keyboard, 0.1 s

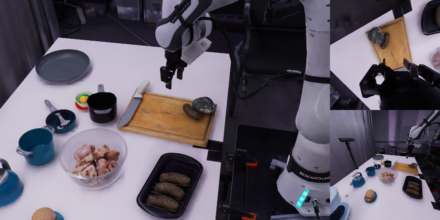R 32 796 1060, 0 100 0, -58 0 -81, 67. Camera 970, 0 66 75, 100 0 0

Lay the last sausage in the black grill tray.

> d9 f10 w5 e1 x9
